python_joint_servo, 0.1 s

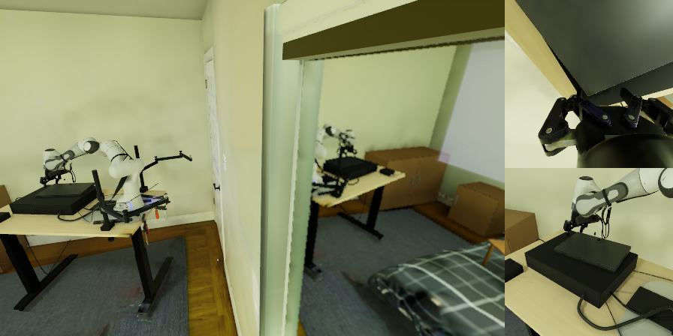R joints 147 57 31 -69 -30 134 22, 811 -165 94, 28 -1 -96, 33 94 9, 84. Camera -1005 1660 999, 3 -93 -37, -100 -3 0
arm.servo_j([2.573, 1.000, 0.539, -1.204, -0.532, 2.344, 0.382])
arm.gripper.move(0.084)

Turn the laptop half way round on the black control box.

arm.servo_j([2.595, 1.005, 0.583, -1.238, -0.530, 2.358, 0.357])
